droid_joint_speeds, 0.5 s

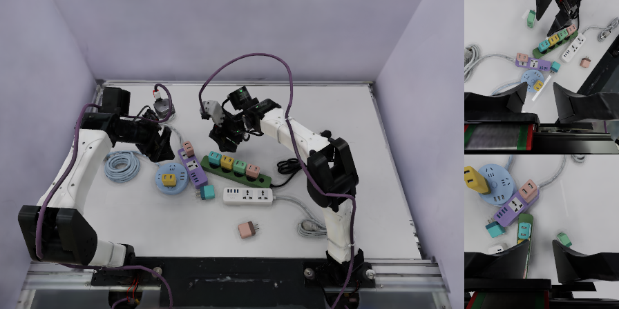R joints 35 121 104 -39 -23 -34, 395 31 112, 19 62 -76, 97 -25 4, 52. L joints -4 82 75 -54 38 33, 308 193 202, 34 -64 -69, -78 -60 19, 63. Camera -162 -4 934, 52 1 -85, 1 -100 -1

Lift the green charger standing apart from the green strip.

[-0.33, 0.36, 0.42, -0.38, -0.52, -0.98, 0.39, 0.00, 0.00, 0.00, 0.00, 0.00, 0.00, 0.26]
